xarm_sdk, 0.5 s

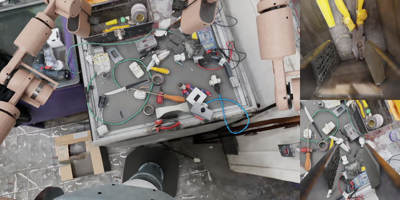R 626 -64 308, 17 44 -88, 99 -6 16, 32. L 717 310 80, 29 -8 -96, -96 -1 -29, 44. Camera 187 -58 949, 23 7 -97, 12 -99 -5
right.set_servo_cartesian([626.2, -63.7, 308.3, 169.9, -26.3, 91.2])
right.set_gripper_position(333)
left.set_servo_cartesian([716.7, 310.3, 80.4, -163.3, -4.3, -91.0])
left.set_gripper_position(457)

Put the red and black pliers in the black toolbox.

right.set_servo_cartesian([624.3, -60.6, 307.3, 170.6, -25.9, 91.2])
right.set_gripper_position(328)
left.set_servo_cartesian([684.8, 295.5, 175.8, -161.1, -6.7, -91.9])
left.set_gripper_position(461)
